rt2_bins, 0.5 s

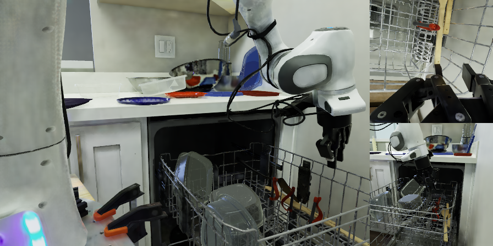R 691 -95 -134, 31 -2 -95, 95 -5 31, 33. Camera 2 -328 93, 59 78 -20, 80 -60 0

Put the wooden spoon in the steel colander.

0 137 127 93 127 129 127 156
